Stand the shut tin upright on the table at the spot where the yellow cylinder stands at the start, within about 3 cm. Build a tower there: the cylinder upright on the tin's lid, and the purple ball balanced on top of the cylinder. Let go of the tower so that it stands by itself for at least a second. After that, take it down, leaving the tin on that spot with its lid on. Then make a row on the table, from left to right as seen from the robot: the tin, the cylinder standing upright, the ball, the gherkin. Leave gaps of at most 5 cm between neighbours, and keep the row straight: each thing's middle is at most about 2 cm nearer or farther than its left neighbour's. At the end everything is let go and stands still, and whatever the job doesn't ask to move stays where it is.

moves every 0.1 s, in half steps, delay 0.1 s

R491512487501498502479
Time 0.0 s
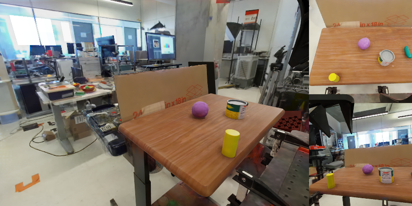C519 R573509333455568557578498563074

R481524472502494503479
R480550456501490502493
R484584441493488497507
R489602440491488494500
R490604442492486496500
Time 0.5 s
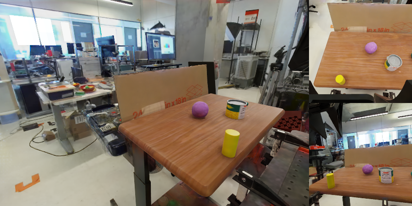C519 R568512328447562558573499568053

R489600445495486496500
R491598446495484496500
R488606450491486494500
R487612456489486491500
R492598462488490489500
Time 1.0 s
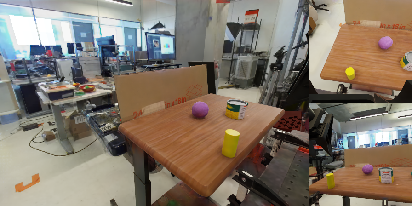C519 R563526320439559553565499576053

R485594474489490488500
R480590484489492488500
R483588485489492488500
R491580489488494486500
R493568493489496488500
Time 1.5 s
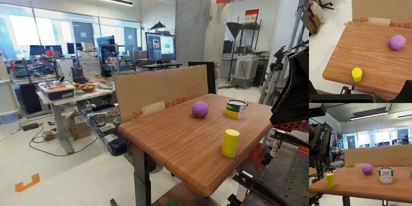C519 R556534319436559550561499579053

R492560496489498488500
R494552494491498489500
R492544496492498491500
R489534498494498494500
R489530498494498494500
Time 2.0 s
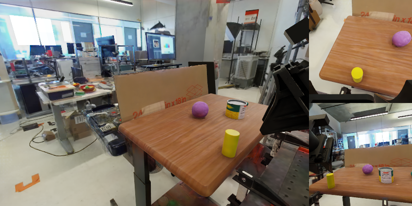C519 R554540320438562548561499579053

R492520496495498496500
R492510496
R494508494
R494510494
R497516492
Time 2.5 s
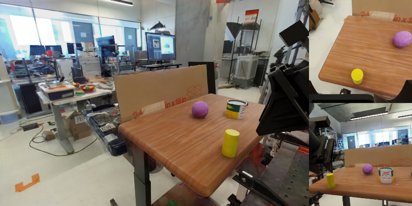C519 R553541321438562548561499579053

R497516492
R497516492
R497516492
R498516494
R499512496
R499506496
R501504497
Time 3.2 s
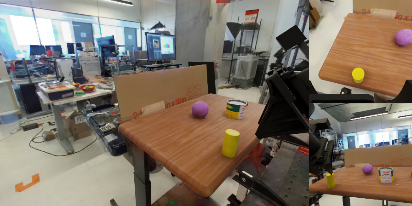C519 R553542321439564547560499580053

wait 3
R490514507
R480528513
R468538521
R462540526
R458538528
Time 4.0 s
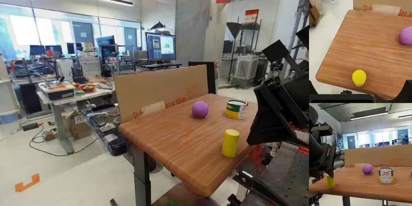C519 R549548322439565546560500580053

R458536530
R464532526
R469526523
R481508515
R489494509504500502500
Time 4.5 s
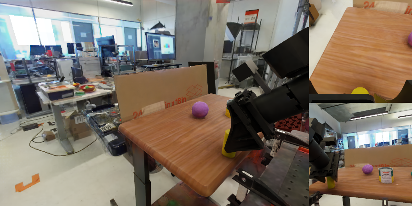C519 R542556327439565545560500580053

R494488506
R496490505
R496492505
R496492505
R496492505
R496492505
R498492504
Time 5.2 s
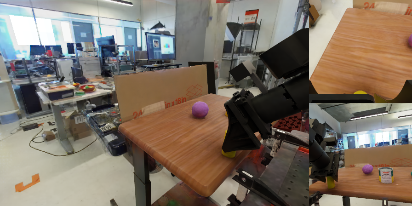C519 R541555328439565546560500580053

R499494503
R499494503503500501460
R498494501501500502460
R500496500501500502461
R500496500501500502474
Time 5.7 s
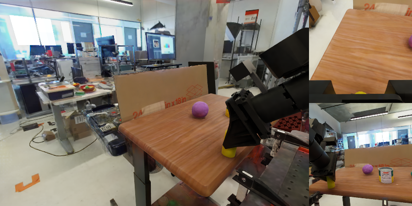C519 R541555328438564546560500580026

R500496500501500502475
R502498499500500500475
R501470502501500502490
R501442502503500505490
R511428527504506507490
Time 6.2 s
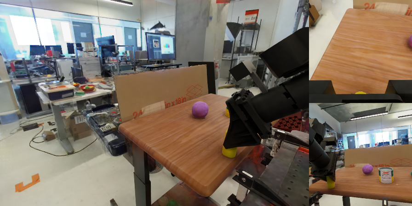C519 R541555328439565545560500580026

R519424554508514509490
R534458569502518503490
R549492573498522497490
R549508570497522495490
R544514567498520497490
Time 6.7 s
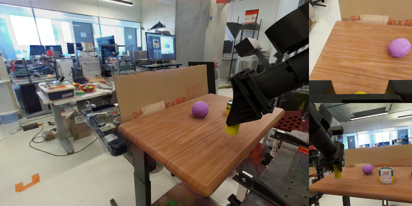C519 R546545337442562553567500574026

R534520547497514495490
R532530541497512495490
R527532540498512497490
R529532543498512497490
R525530534497510495490
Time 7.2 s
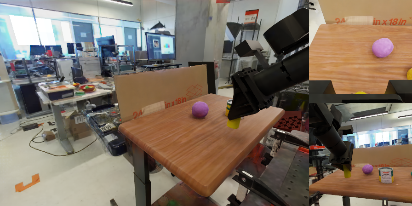C519 R551546346447562558574500568026

R518532524497506495490
R512532518498504497490
R513534516
R515538512495504496490
R518544509494504494490
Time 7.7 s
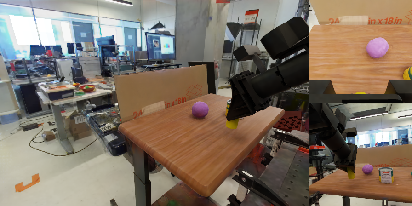C519 R552548349448561560575500566026

R519544507494504494490
R517540501493502493490
R514538493493502493490
R514536493493502493490
R514536493493502493490
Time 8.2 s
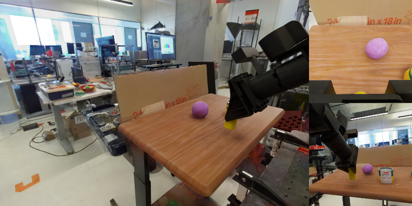C519 R551549350448560560576500565026

R514536493493502493490
R516536494493500493490
R516536494493500493490
R514532493494500494490
R513524494495502496490
R511516495
R509510499
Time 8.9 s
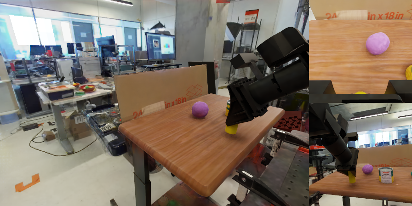C519 R552553349449563559576500566026

R506504501
R504502502
hold
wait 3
R500504500
R500508500
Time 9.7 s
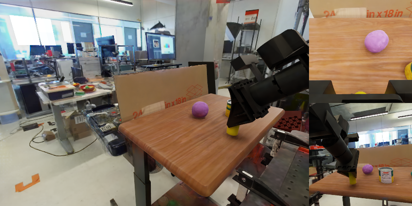C519 R553554350450563559576500565026

R499508498500500500522
R501506497499500498522
R499502498500500500521
hold
hold
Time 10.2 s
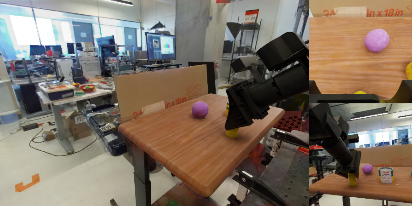C519 R553554350450563559576500565048

hold
hold
R506472491501498502500
R512444485504498502500
R519420478505498504500
R518392483510498508500
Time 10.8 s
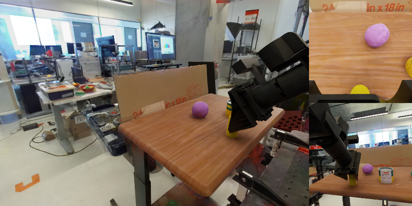C519 R555554347452566557576500565048

R530392494511496509500
R542404506510494508500
R553422525511492505526
R553432537511488505526
R548454547511486505513
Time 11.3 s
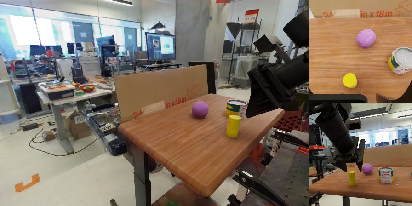C519 R566543346452566557577500564068

R544464555509482503500
R535466560511480505500
R533472567511480505500
R529482569509480503500
R528484570509480503500
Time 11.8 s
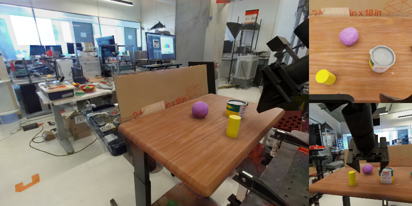C519 R579544356450567555574501567074

R511478553509482503500
R504476550509484503500
R500476550509486503500
R503478555509488503500
R504478545509490503500
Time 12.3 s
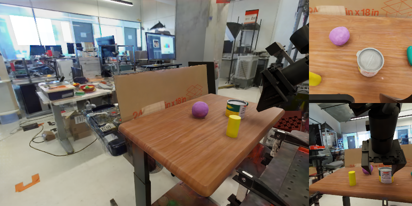C519 R583546365446567551570501572074

R496478541509492503500
R491476540509492503500
R489474541509494503500
R491474540509496503500
R492474539510496501500
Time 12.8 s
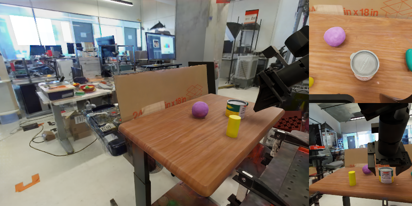C519 R584548369444566550567502574074

R492474539510496501500
R495474539509498503500
R496474534509498503500
R496472529508498502500
R493468526509498503500
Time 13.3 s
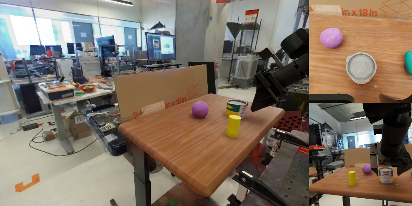C519 R584549372444567549567502574074

R493466526511498502500
R494470523508498502500
R493470522508498502500
R495474518508498502500
R498488508
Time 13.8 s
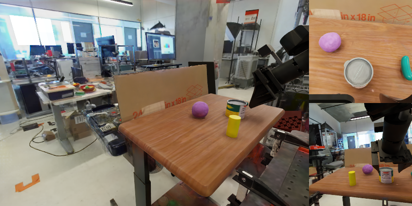C519 R583547375443565551567500574074

R498494501
R499496503
R499496503
R501496502
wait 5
R486506507
R472516512500498500500
R457532519
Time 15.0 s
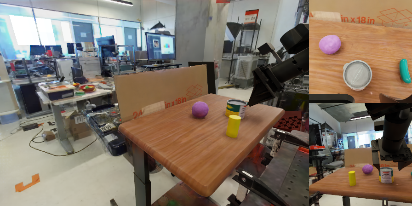C519 R583545377443563552566498575074

R451550521
R448560520493500500500
R452558522493502500500
R461550521494504499500
R463542517494504499500
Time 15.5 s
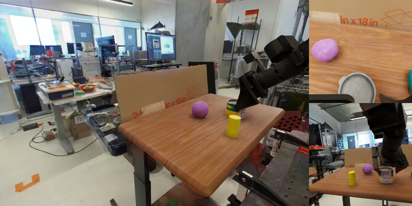C519 R575553383441562552565498576074

R474528508494504499500
R483520499494504499500
R488514496
R488514496
R489514495
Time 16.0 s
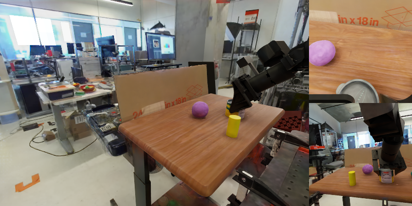C519 R573556385442563552565499576074

R488514493
R489514495
R495510496
R499504498499502498460
R501500502500500500460
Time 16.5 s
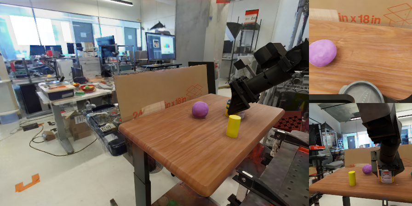C519 R571557384442564551566500575068

R500500500500500500460
R500500500500500500460
R500500500500500500460
hold
R500470500503500501490
R498440501506498501490
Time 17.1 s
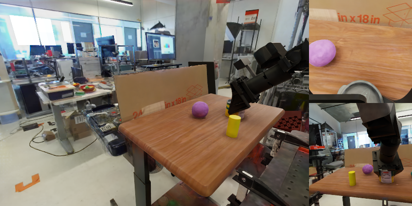C519 R571557384443564551566499575061

R491414489506498501490
R484390479509498503490
R471374467515498504490
R462370461517498508490
R461390449513498506490
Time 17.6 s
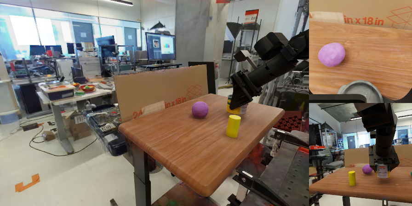C519 R569549380443566549565500576061

R467416436508500504490
R470440426502500503490
R473458417
R474468414
R473472412497502499490
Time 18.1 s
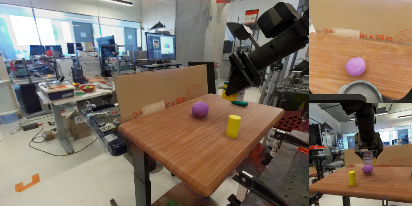C519 R558535369440562551563498578061

R474476414498500501490
R477480415
R477488415
R475490416
R476498420501502502490
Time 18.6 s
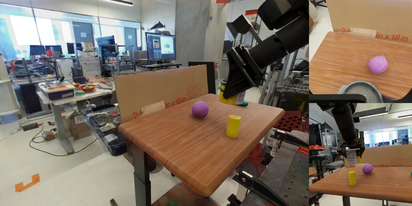C519 R549532353438563548561499579061

R477504422
R480516427
R481526428498504501490
R489544440
R496558450496504498490
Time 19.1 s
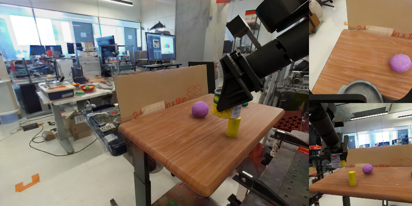C519 R539536338437562547559499581061

R505558461495504496490
R509564470494504494490
R512572475496504493490
R515574476494502492490
R518564476494502492490
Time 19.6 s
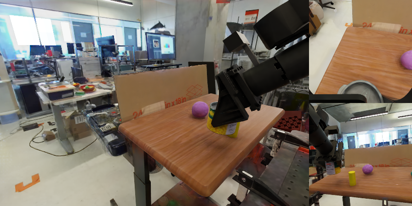C519 R536544334436560548560500580061

R518554481494500492490
R519546485496500493490
R517544486496500493490
R519544485496500493490
R519544485496500493490
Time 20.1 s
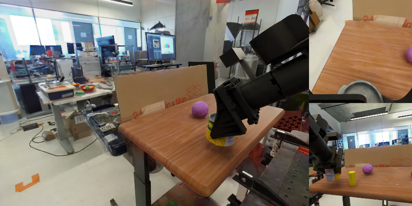C519 R536550333437561547560500580061

R521542484496500493490
R521542484496500493490
R521536484497500495490
R519530485497500495490
R518526483496500493490
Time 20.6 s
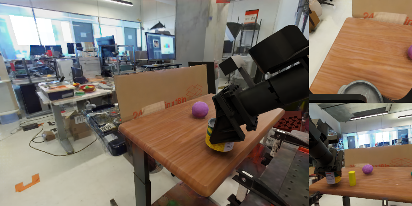C519 R536553333437561548560500580061

R519524485496500493490
R519522485497500495490
R519522485497500495490
R516516487
R507506493
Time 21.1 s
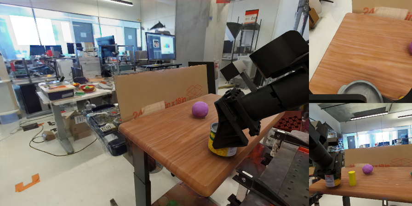C519 R538556331438563547560499580061

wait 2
R500494500
R498494501
R498494501
R498494501
R498494501
R498494501
R498494501
R498494501
R498494501
R498494501
R498494501
R498494501
R498494501
R498496501
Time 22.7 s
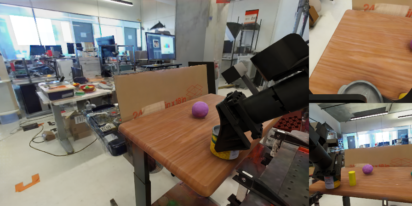C519 R538557331439564546560499580061

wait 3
R498502501
R498506501
R500508500500500500514
R502510499499500498513
R503512498496500498513
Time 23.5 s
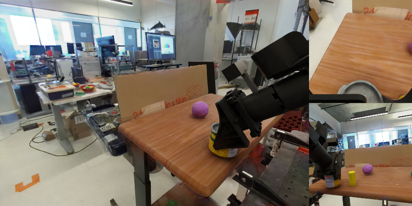C519 R537556331437562547560499580068

R505514497
R505514497
R505514497
R510486493499500498500
R517460489501500502500
R523436484
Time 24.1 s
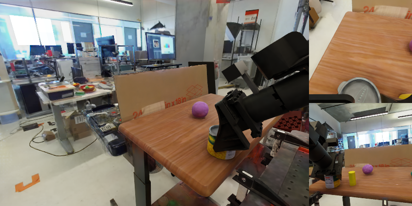C519 R538556330438563547560500580074

R522420483503500505500
R537432487502504503500
R547444495501508502500
R559458506501514502500
R572474514500518500500
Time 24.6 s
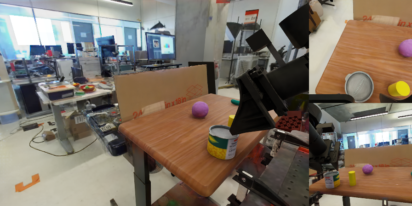C519 R544541327437561548561500580074

R582490525499524498480
R581496528498524497479
R558502522499518498493
R550504524499514498506
R547506524499514498500
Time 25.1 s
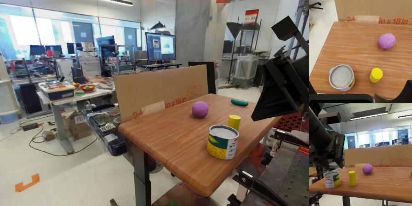C519 R557538330443561555570500572054

R548506526499514498500
R535506517499508498500
R520512516498504497500
R510518515
R506522516497502495500
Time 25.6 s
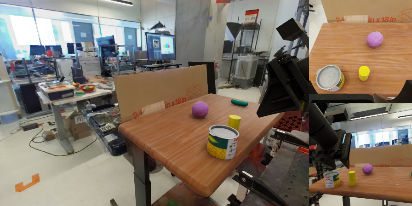C519 R563537335447560560575500566053

R503524519497502495500
R502528521496502493500
R501522523497502495500
R499518524
R499510524
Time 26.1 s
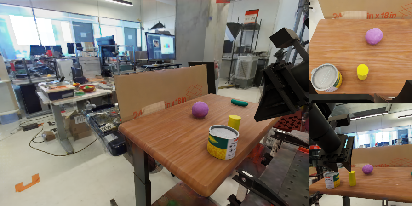C519 R563541336449563559576500565053

R499504520
R498500518
R497498517
R497498517
R497498517
R497496514
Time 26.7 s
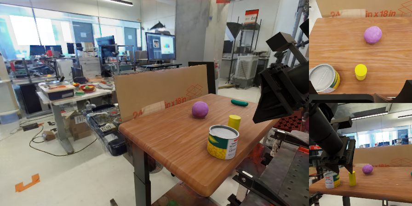C519 R563543337450564559576500565053

R495492511
R496492508
R498496504
hold
hold
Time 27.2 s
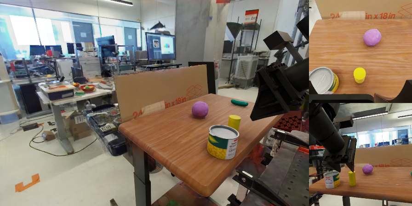C519 R563542339449563559576500565053

hold
R491512508
R483522518
R476534528
R471540532
R468542535
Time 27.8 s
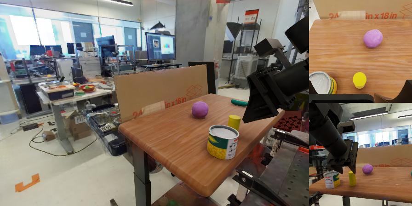C519 R559546343449563559576500565053

R468542535
R474536529
R478530524
R487518513
R494508506
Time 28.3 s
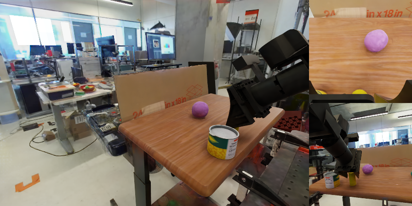C519 R553554350450563559576500565053

R498502501
hold
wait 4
R499500498499500498460
R499500498499500498460
R499500498499500498462
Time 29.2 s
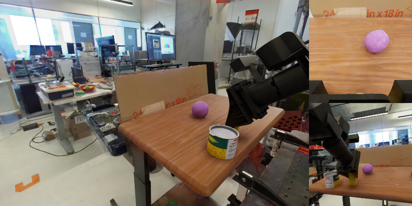C519 R553554350449563559576500565032

R502502496499500498474
R502502496499500498475
R501502497499500498475
R499472498501500502490
R497442499502500503490
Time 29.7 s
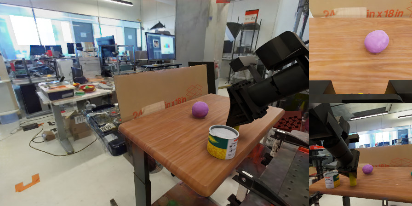C519 R553554350450564558576500565026

R489420491506494506490
R477396484508490509490
R468386481512486511490
R460388472512482511490
R455404458509478511490
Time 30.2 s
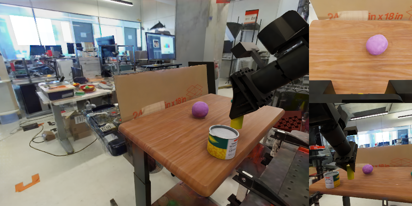C519 R552545347450566556574500567026

R455418451508478509490
R452432443508478509490
R450438440508480509490
R452454438506482508490
R456464445506486508490
